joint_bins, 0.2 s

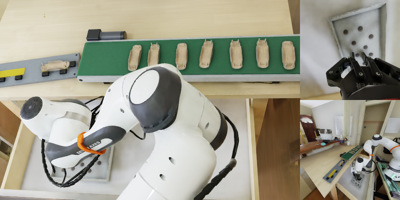R joints -52 72 62 -129 -94 123 14, 441 171 -193, 0 0 -100, -87 50 0, 32. Camera -48 -193 848, 52 6 -85, -17 -97 -17

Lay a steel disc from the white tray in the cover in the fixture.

128 128 128 128 128 128 128 82
